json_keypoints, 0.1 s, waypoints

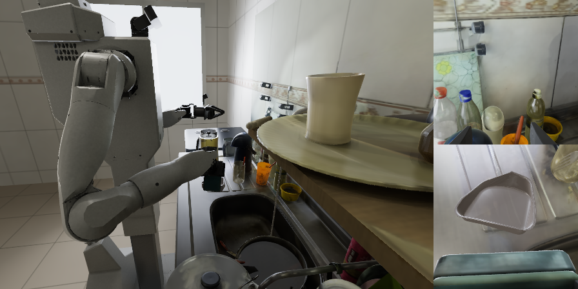R 367 -51 303, 17 68 -71, 97 -25 0, 74. L 448 185 551, 95 -31 1, -31 -95 -1, 43. Camera 260 -955 784, 13 93 -34, 99 -14 0
{"right": {"points": [346.8, -132.6, 388.5, 321.7, -39.4, 303.0, 413.2, -62.7, 302.8]}, "left": {"points": [333.9, 222.4, 550.1, 438.0, 155.1, 550.6, 457.7, 214.8, 551.0]}}

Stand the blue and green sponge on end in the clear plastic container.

{"right": {"points": [334.1, -129.0, 390.7, 313.0, -34.1, 307.7, 398.1, -56.5, 307.1]}, "left": {"points": [334.0, 222.5, 550.4, 438.0, 154.6, 551.1, 458.0, 215.3, 551.5]}}
